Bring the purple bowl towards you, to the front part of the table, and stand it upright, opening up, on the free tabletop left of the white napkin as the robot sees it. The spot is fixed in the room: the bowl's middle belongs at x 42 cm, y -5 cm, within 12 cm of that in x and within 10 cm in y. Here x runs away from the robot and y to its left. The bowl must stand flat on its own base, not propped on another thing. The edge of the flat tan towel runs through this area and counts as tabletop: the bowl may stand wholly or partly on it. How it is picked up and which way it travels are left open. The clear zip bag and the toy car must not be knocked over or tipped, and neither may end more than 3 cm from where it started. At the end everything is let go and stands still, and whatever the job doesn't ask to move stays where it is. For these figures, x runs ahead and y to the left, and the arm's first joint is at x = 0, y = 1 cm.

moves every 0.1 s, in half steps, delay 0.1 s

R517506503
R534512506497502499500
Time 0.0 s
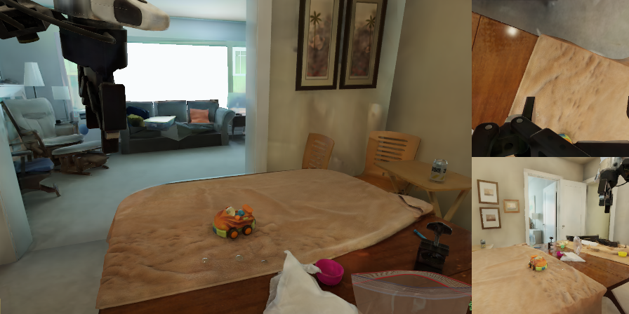C515 R449524350481596520438473573088e361449272

R569524513496504495500
R598532519493506495500
R631544523490508494500
R654554525488508493500
R667564528486508494500
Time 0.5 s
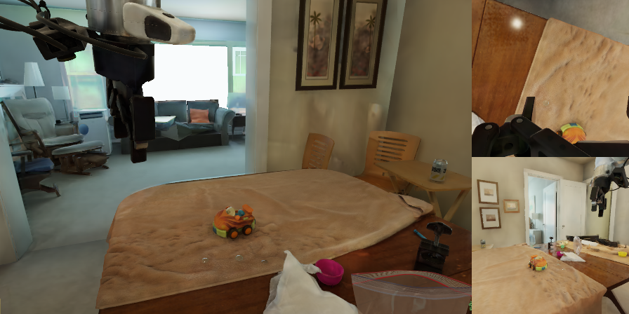C515 R461529353485597520441475577088e369446278

R673570527484506494500
R674574529483506493500
R676576528483506493500
R673578527483506493500
R671580528483506493500
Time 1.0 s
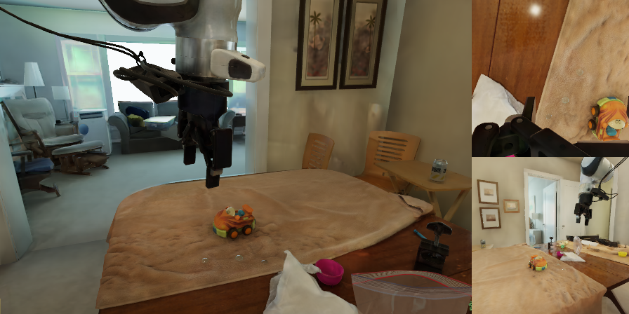C515 R488543358491599514445484582088e392442297

R671584528485506492500
R670586529487508491500
R668590530488508493500
R664592531488510493500
R662596535490512494500
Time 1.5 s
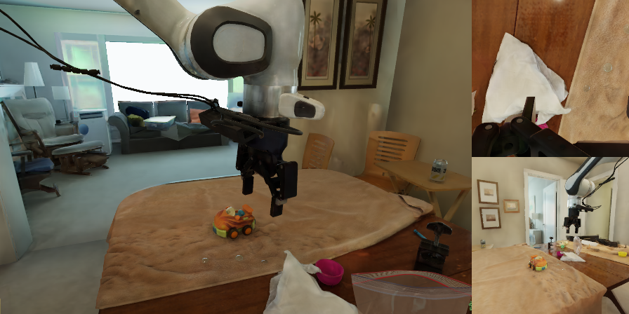C515 R516559362497600505449494586088e415449316

R659600538490514494500
R647598537493510495500
R637594536498508496500
R615582531501506497500
R598570528
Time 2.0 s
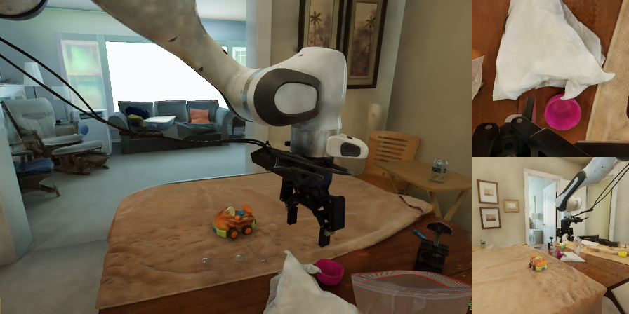C515 R539577367500600499452501588088e434466329

R572550525
R553534521
R536516518
R522502514
R514496511
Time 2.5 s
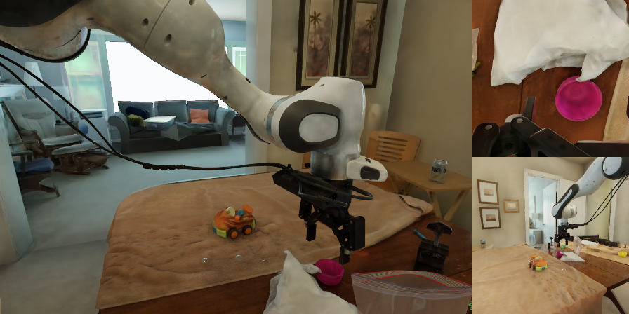C515 R549587369502600498453503588088e443477333

R507494510
R504494509
R504496509
R503496505
hold
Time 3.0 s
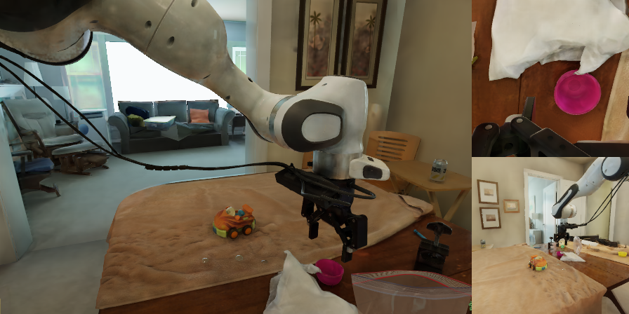C515 R551586370502600499454501589088e443478333

hold
hold
hold
hold
hold
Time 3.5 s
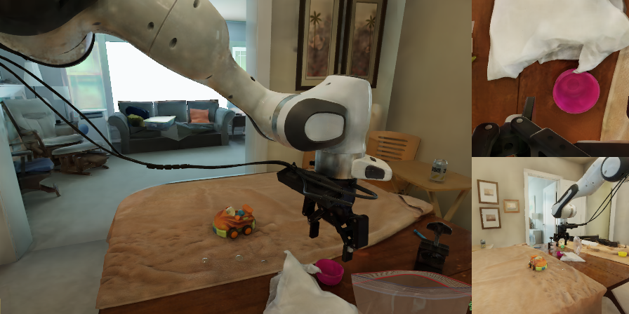C515 R551586370501600500454500589088e444479333

hold
R504514505
R509530509
R513560514
R516586514
R517584512
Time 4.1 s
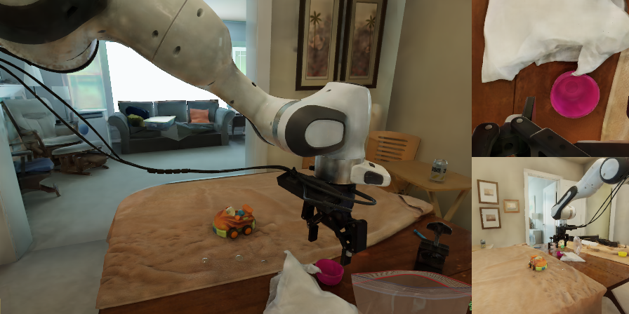C515 R551591371499600500454500589088e445481333

R520570508
R521544506
R519524506502500495500
R518508505502500495500
R516502506502500495500
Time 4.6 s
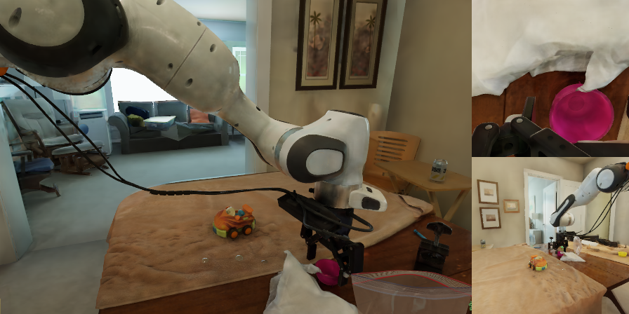C515 R551602372498600499454500589088e449488335

R513500505502500495500
R511502504
R509502505
R508502503
R508502503
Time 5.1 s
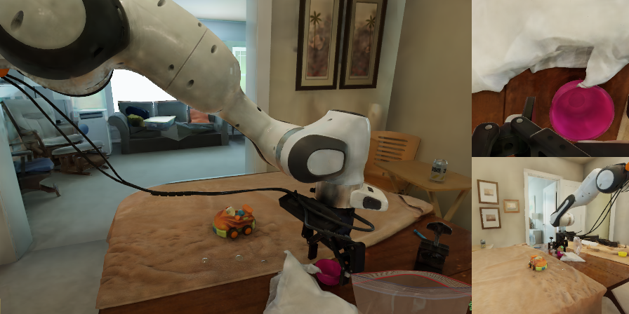C515 R552602372498600499454500589088e449489335

R507502501
R504502500
hold
hold
hold
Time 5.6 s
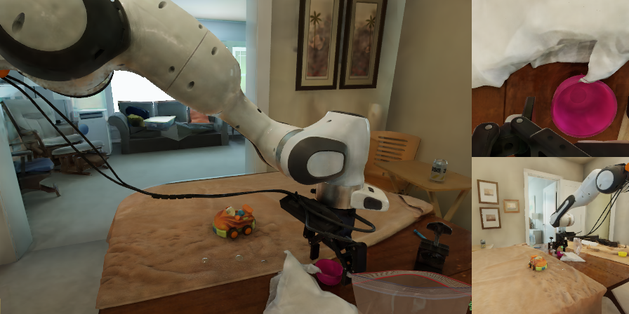C515 R553602372500600500454500589088e449489335

hold
R497500499500500500460
R497500499500500500460
R497500499500500500460
R497500499500500500460
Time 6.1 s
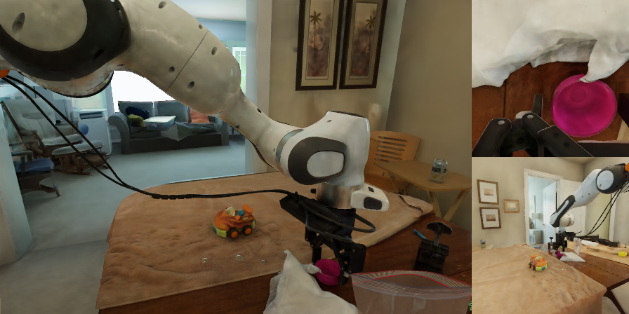C515 R553602372500600500454500589070e449489335

R497500499500500500460
R497500499500500500460
R497500499500500500460
R497500499500500500460
hold
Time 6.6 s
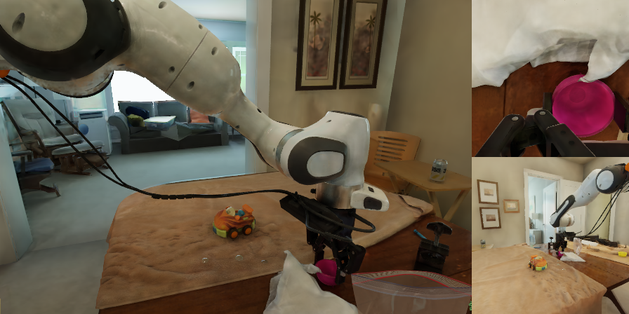C515 R553602372500600500454500589059e449488335

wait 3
R497486499
R497474499
R495446498
R495418498
R471400490
R444392481
R398412468495496504490
R363434456494494505490
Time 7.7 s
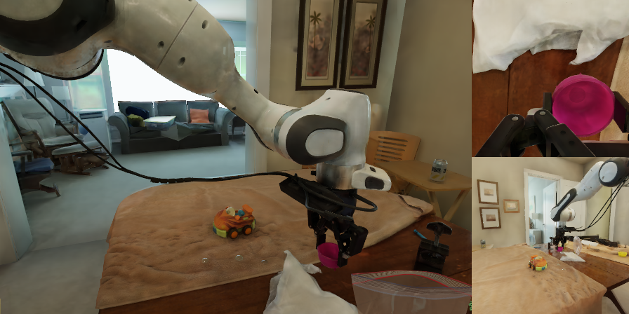C515 R552590373503600503454499589059e445481333

R331458444493492503490
R316474436492492502490
R305480432494492501490
R302480432496492500490
R304482431497492499490
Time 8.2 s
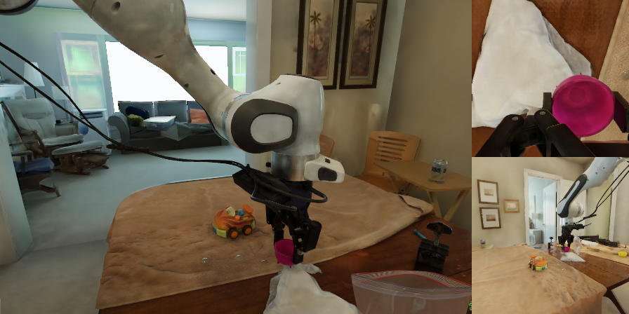C515 R525586367500600501450499587059e429462328

R307486432496492497490
R312498433496494497490
R316510438498496496490
R343526447498496496490
R367538456
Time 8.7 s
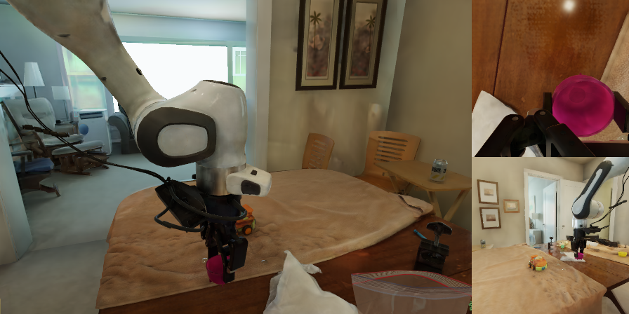C515 R491590357499600500444499583059e413448317

R411546468
R446550480
R478542491
R498536501
R510528506
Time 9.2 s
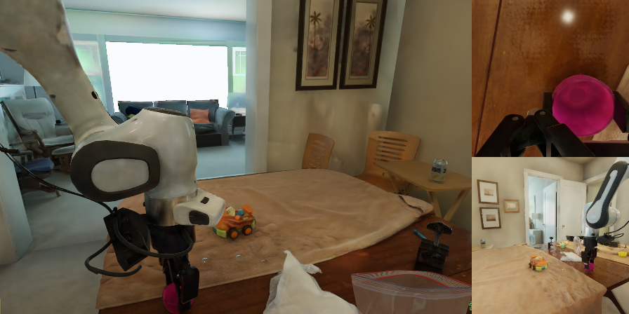C515 R474600350500600500442500582059e408446315

R516522510
R516514510
R518508509
R518508509
R518508509
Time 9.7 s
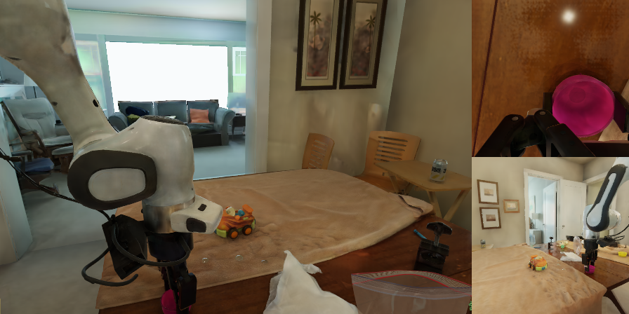C515 R474602350500600500443500582059e410447316

R518508509
R518508509
R518508509
R518508509
R509504505500502500530
R500500500500500500530
R500496500500500500530
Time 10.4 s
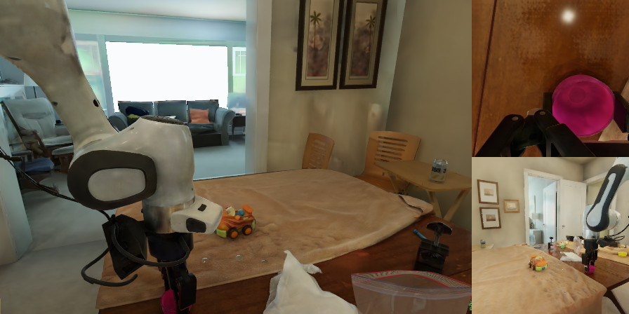C515 R474602350500600500443500582062e410447316

R500494500500500500522
R504472500500502500513
R505452502
R505422502
R502396499
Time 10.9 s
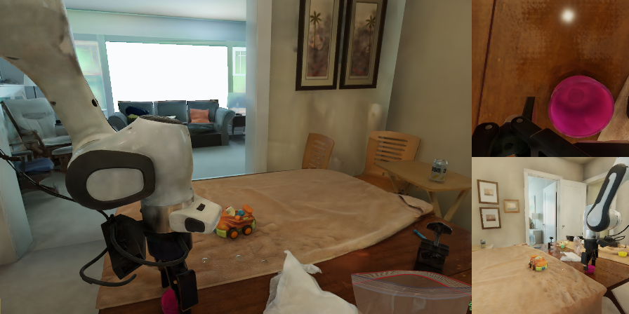C515 R474601351501600501443500582088e409447315

R500386496
R499384494
R498404492
R499424489
R500448487496504500500
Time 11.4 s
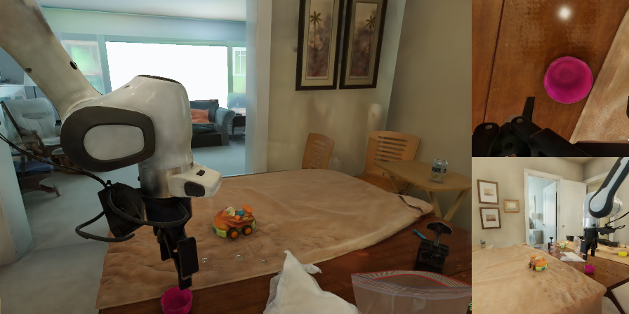C515 R474586352501600502442499582088e400443305

R499466485494504501500
R500478482494504501500
R500482482495504503500
R500482482495504503500
R501482484495504503500
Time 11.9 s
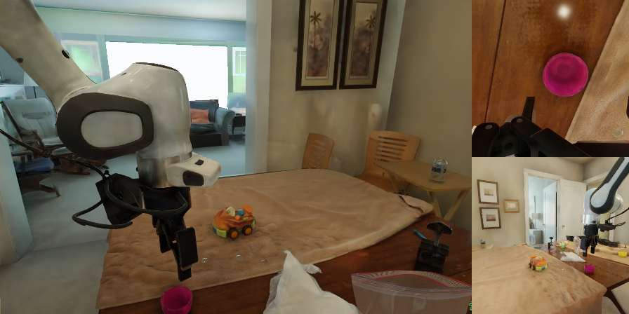C515 R474583352501600502442499582088e397442302

R501482488495502503500
R502486495
R504490498
R503496501
hold
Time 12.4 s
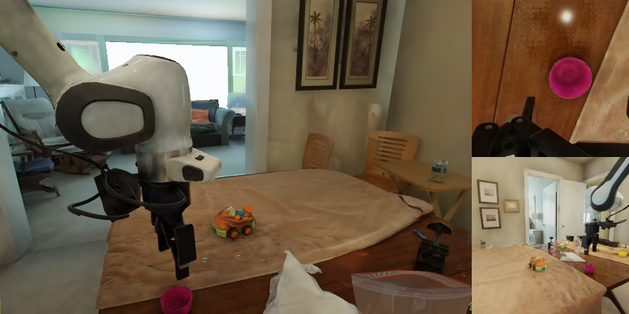C515 R474581350500600500443500582088e395442301

R501504502
R501504502
R501504502
R501504502
R501504502
R501504502
R501504502
R501504502
R503504501
R503504501
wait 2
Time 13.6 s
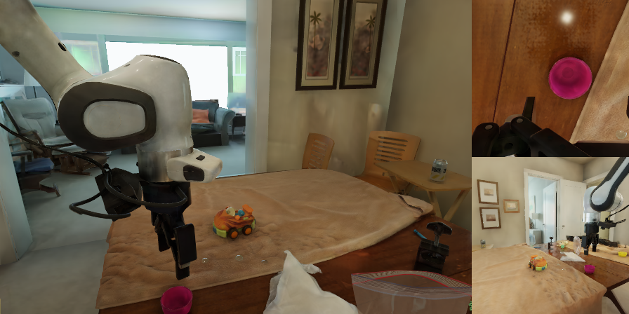C515 R474581350500600500443500582088e396442301

hold
hold
hold
hold
hold
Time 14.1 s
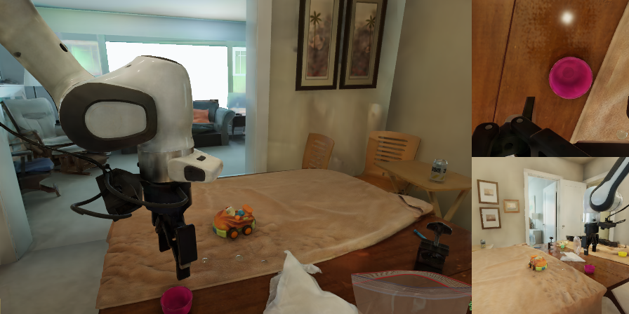C515 R474581350500600500443500582088e396442301

hold
hold
hold
hold
hold
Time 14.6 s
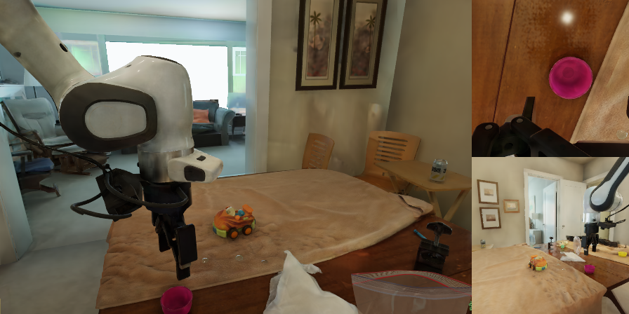C515 R474581350500600500443500582088e396442301

hold
hold
hold
hold
hold
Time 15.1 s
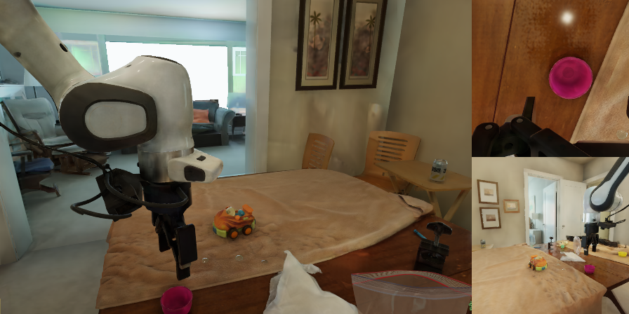C515 R474581350500600500443500582088e396442301

done
